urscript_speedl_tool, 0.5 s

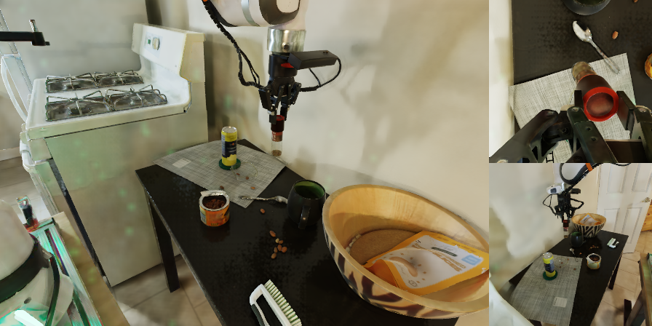R 104 246 636, 2 100 -3, -78 0 -63, 38. Camera 515, 2 53 85, 100 -4 0

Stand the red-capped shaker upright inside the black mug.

speedl(in_tool([0.112, -0.006, 0.016, 0.01, 0.00, 0.11]), a=5)
rq_move(255)
